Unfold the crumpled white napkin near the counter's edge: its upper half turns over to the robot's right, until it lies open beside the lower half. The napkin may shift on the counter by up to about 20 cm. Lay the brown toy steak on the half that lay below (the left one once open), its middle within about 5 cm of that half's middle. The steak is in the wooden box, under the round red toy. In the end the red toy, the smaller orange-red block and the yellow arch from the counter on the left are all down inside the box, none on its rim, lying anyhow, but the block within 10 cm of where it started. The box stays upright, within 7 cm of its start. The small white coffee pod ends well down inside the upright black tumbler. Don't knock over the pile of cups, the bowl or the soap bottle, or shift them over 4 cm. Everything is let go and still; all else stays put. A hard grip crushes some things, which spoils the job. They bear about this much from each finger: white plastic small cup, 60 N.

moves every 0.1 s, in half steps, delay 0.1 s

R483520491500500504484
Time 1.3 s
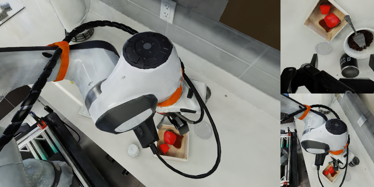C564 R523636297526596505452508588084e405538243

R463542479497502508484
R448560470497502514487
R438568464499504514500
R440562464499504514500
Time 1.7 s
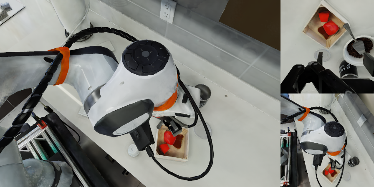C564 R519643295521598503452507588068e405538243

R438560464501504514500
R436558464501504512500
R438554466501504510500
R436556466501504512500
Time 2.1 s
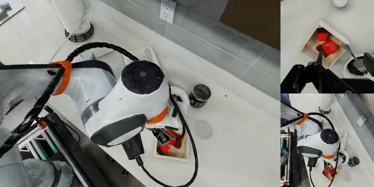C564 R510653290513599501453506588068e405538243

R436558466501504514500
R440554468503504514500
R446560470503502512500
R452568473503502510500
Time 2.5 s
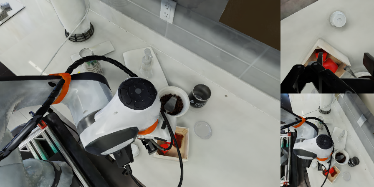C564 R501663285505600499455503589068e405539242

R458570475503502508500
R467576480504500506500
R477574484
R487568489
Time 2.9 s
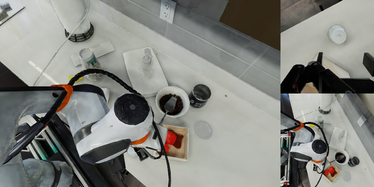C564 R494673282500600499456501590068e407538243

R491560489
R497544492
R500536494
R502528496
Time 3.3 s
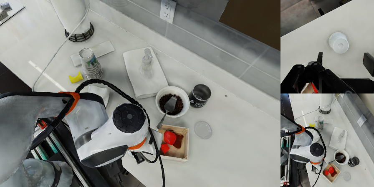C564 R492682281500600499456501590068e413537246

R502526498
R502524498
R502522498
R502522498
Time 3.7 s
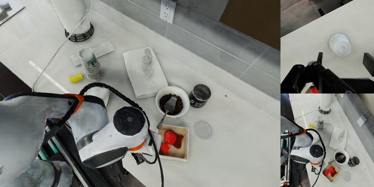C564 R492685280500600499456501590068e417537249

R502522498
R502516500
R502510500
R502504502
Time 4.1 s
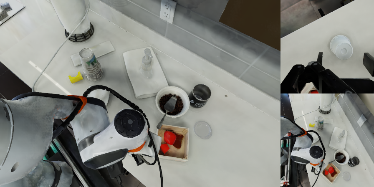C564 R492688280500600499456501590068e420537250

hold
hold
hold
hold
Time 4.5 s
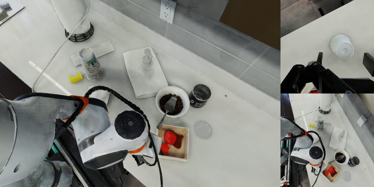C564 R493689280500600500455500590068e421537251

hold
hold
hold
hold
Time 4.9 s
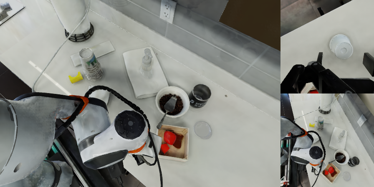C564 R493689280500600500455500589068e421537251

R498512504
R496520506
R495526508
R498524506
R500522504
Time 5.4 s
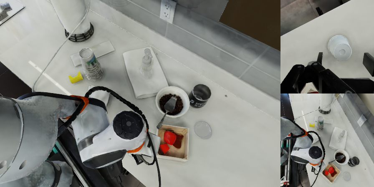C564 R492690281500600501455499589068e423538252

R502522502
R502522500
R504522500
R504524498
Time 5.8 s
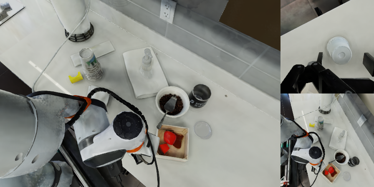C564 R492693281500600501455499589068e426538254

R504518500
R504512500
R504506500498500500460
R506502500498500500460
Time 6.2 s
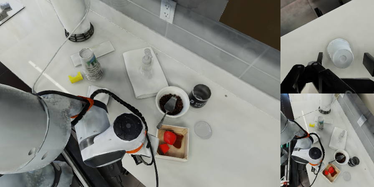C564 R491696281500600501455499589067e429538256

R506500500498500500460
R506500500498500500460
R506500500498500500460
R504500500498500500463
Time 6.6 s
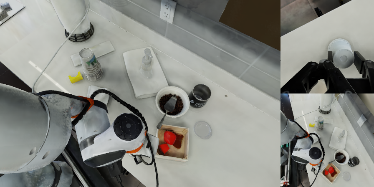C564 R491696281500600501455499589038e429538256

R502502500498500502463
R502500500498502502463
hold
hold
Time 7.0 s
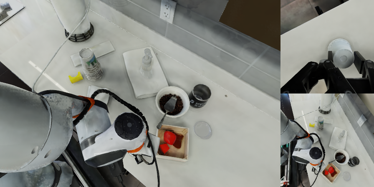C564 R492696281501600500455500589038e429539256

R496502500
R494502500
R494500500
R494500500
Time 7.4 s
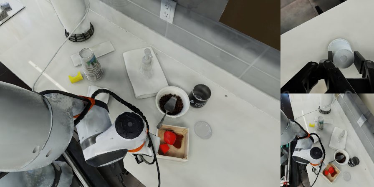C564 R493696282500600500456500590038e430539256

R496502498
R496502498
R496502498
R496502498
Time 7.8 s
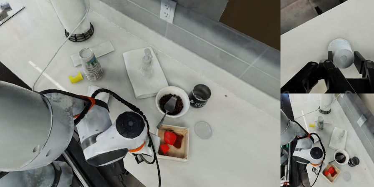C564 R492696282500600500456500590038e429539256

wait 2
R496466498
R496432498
R502386500
R516344505504500494490
R545332515507500490490
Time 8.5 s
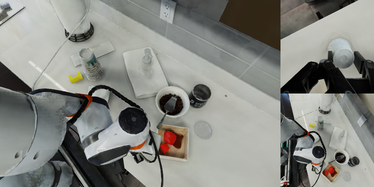C564 R491690281496600497455501589038e424538253

R569334521507500490490
R585372524507500490490
R592410526504500494490
R596442529
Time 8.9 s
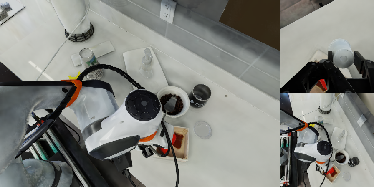C564 R500669284499600499456501590038e411538245

R574468525
R578478531
R584480538
R595474545
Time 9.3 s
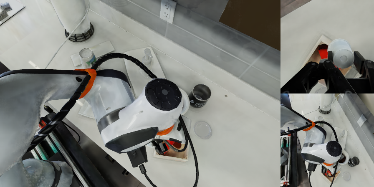C564 R510663286500600498457502590038e415537248

R580478539
R581480548
R583482554
R590480562
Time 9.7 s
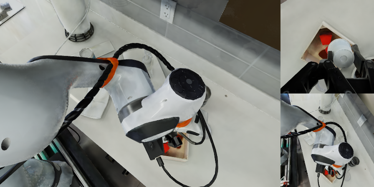C564 R521661290500600498457502590038e423538253

R575484553
R574488559
R574492565
R581492576
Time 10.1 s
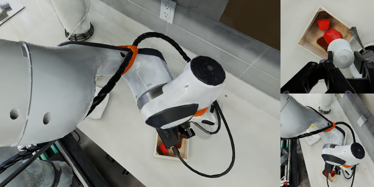C564 R530659296499600498457501590038e431539259

R566492565
R567496571
R567498575
R572498585
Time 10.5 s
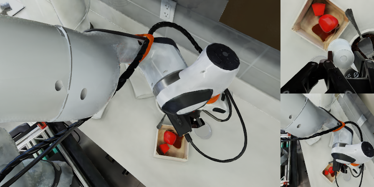C564 R538659305499600498456501590038e439542264

R559496572
R563498574
R565500579
R572498587
